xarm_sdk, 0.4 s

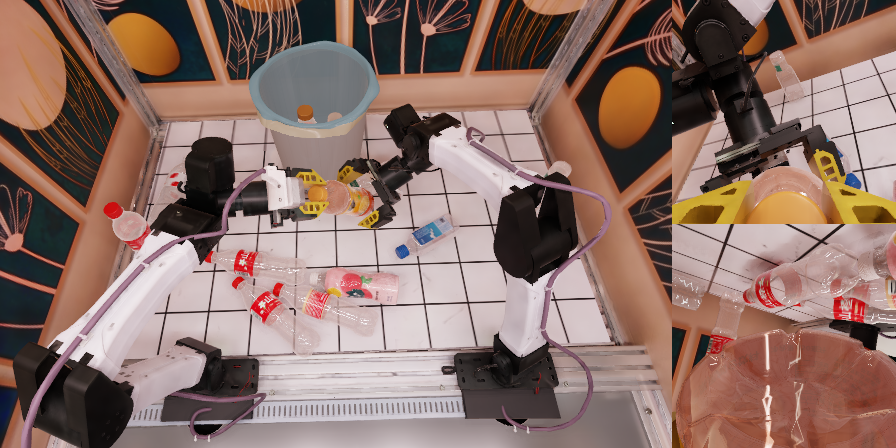R 316 -1 183, -26 79 -56, -87 -44 -21, 88. L 253 56 314, 18 -96 -21, -91 -8 -42, 29. Camera -107 26 855, 49 1 -87, -2 -100 -2
right.set_servo_cartesian([315.7, -0.7, 183.2, -159.0, 53.4, -46.1])
right.set_gripper_position(768)
left.set_servo_cartesian([252.9, 56.4, 314.4, -117.0, -62.2, -144.9])
left.set_gripper_position(249)

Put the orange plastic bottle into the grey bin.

right.set_servo_cartesian([323.4, -28.6, 202.9, -158.3, 52.9, -44.5])
right.set_gripper_position(766)
left.set_servo_cartesian([247.1, 70.1, 301.8, -120.4, -63.5, -141.4])
left.set_gripper_position(159)
